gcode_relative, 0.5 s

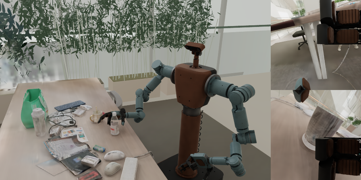R 585 -223 79, 37 79 -50, -86 49 14, 145, tips -79 -43 124, -126 -204 91, -100 -217 86, -14 -82 62, 5 -92 53. L 364 363 -104, 82 33 -47, 33 -94 -9, 147, tips -81 47 121, -118 210 87, -92 222 82, -12 82 61, 8 92 53. Base. Camera 1380 1143 927, -55 -76 -34, -81 59 0

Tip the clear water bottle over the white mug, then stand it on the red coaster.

T1 G91 G1 X-0.1 Y0.4 Z0.1 A0.2 B0.0 C0.1 S29.4
T1 M100 (thumb) 6.3 -26.6 -12.8
T1 M100 (index) 40.2 68.8 26.9
T1 M100 (middle) 39.9 73.5 29.5
